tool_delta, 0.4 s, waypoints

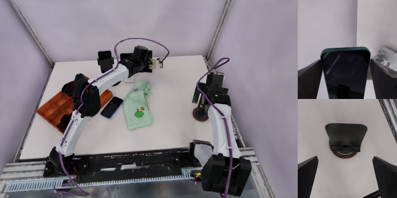R 286 673 458, 30 71 64, 93 -6 -36, 86. L -48 667 762, 27 50 83, 1 85 -52, 71. Camera 835, 0 82 58, 100 0 0

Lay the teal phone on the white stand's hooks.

R500500500500500500499 L470527533496501501459
